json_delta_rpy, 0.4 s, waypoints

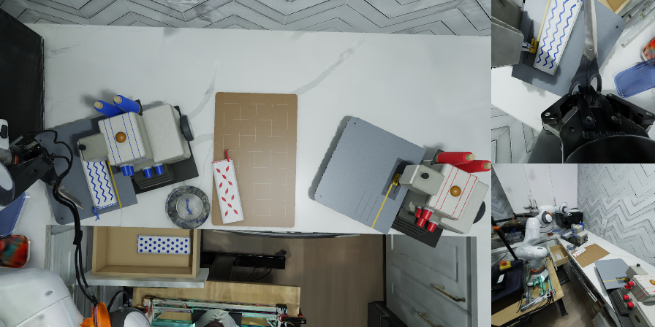R 534 504 162, 0 0 -100, -72 69 0, 22. Camera 536 -60 1147, 3 0 -100, 7 -100 0

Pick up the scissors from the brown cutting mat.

{"arm": {"position": {"x": 0.9, "y": -9.0, "z": -47.6}, "rotation": {"roll": 0.0, "pitch": 0.0, "yaw": 0.1}, "grip": 0.00}}
